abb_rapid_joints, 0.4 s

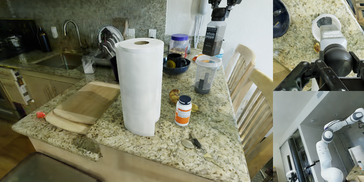R joints 9 3 -20 -83 8 85 -92, 558 -63 335, 1 11 -99, -99 17 1, 48. Camera 238 571 395, 69 -50 -52, -60 -80 -3
MoveAbsJ [9.0,3.2,-19.9,-83.2,8.5,85.3,-91.9], vmax, fine, tool0;
g_MoveTo 47.9;

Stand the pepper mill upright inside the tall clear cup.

MoveAbsJ [9.2,2.6,-20.0,-89.5,8.3,91.3,-92.4], vmax, fine, tool0;
g_MoveTo 7.9;
